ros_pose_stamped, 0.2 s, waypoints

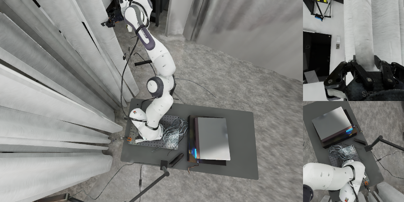R 614 342 1435, -6 90 -42, -100 -7 0, 54. Camera -161 -72 2228, 30 4 -95, 12 -99 0
pose: {position: {x: 0.6137, y: 0.3415, z: 1.4347}, orientation: {x: -0.617, y: 0.575, z: 0.392, w: 0.368}}
gripper: {position: 0.0540}

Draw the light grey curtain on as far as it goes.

pose: {position: {x: 0.6231, y: 0.3382, z: 1.4347}, orientation: {x: -0.616, y: 0.577, z: 0.391, w: 0.367}}
gripper: {position: 0.0140}
